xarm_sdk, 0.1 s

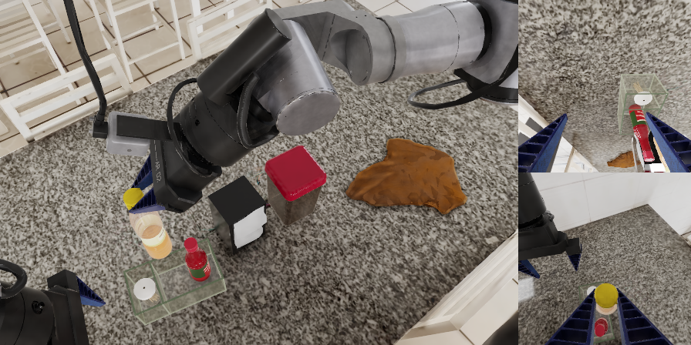R 438 226 291, 26 72 -64, 94 -35 0, 27. L 341 353 152, -4 -24 -97, 99 -16 0, 103. Camera 121 230 770, 46 -30 -84, -55 -83 0
right.set_servo_cartesian([438.0, 225.9, 291.4, -179.9, -50.3, 69.7])
right.set_gripper_position(219)
left.set_servo_cartesian([340.9, 352.8, 151.8, 180.0, 14.2, 80.5])
left.set_gripper_position(843)

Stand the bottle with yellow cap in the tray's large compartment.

right.set_servo_cartesian([404.1, 231.7, 271.5, -179.8, -50.2, 73.1])
right.set_gripper_position(111)
left.set_servo_cartesian([340.9, 353.0, 151.8, 179.9, 14.2, 80.5])
left.set_gripper_position(850)
